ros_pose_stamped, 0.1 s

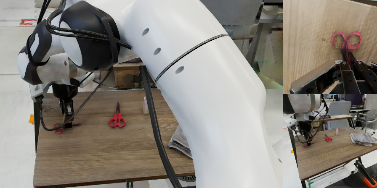R 639 323 14, -2 0 -100, 96 26 -2, 7. Camera -254 204 704, 83 -10 -54, -9 -99 5
pose: {position: {x: 0.6388, y: 0.3228, z: 0.0140}, orientation: {x: -0.607, y: -0.795, z: 0.006, w: 0.006}}
gripper: {position: 0.0074}

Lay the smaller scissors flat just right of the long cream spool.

pose: {position: {x: 0.6392, y: 0.3155, z: 0.0567}, orientation: {x: -0.605, y: -0.796, z: 0.007, w: 0.006}}
gripper: {position: 0.0000}
